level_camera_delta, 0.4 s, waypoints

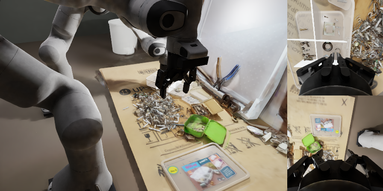R 108 345 570, -3 100 -1, -90 -3 -44, 85. L 139 609 1130, -1 100 0, -59 -1 -81, 11. Camera 647, 0 53 85, 100 0 0

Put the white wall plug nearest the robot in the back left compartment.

L490420490500489500501
